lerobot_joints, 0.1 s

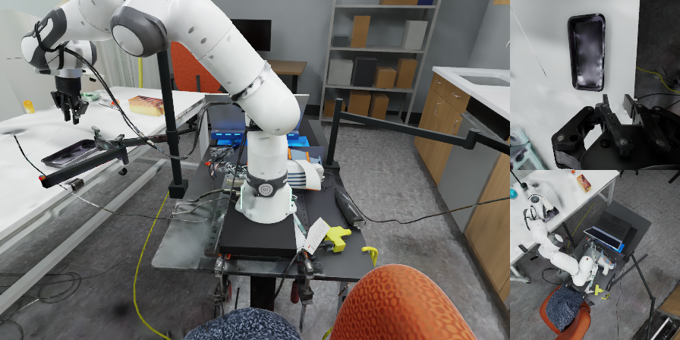R joints -76 42 -44 -87 39 130 -117, 715 -263 198, 25 -7 -97, -94 24 -26, 32. Camera 2 737 563, 4 -87 -48, -100 -5 1
{"j1.pos": -76.4, "j2.pos": 41.8, "j3.pos": -43.9, "j4.pos": -87.5, "j5.pos": 38.8, "j6.pos": 130.0, "j7.pos": -116.9, "grip.pos": 36}

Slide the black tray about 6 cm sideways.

{"j1.pos": -81.9, "j2.pos": 47.0, "j3.pos": -40.6, "j4.pos": -81.6, "j5.pos": 41.6, "j6.pos": 130.8, "j7.pos": -119.8, "grip.pos": 36}
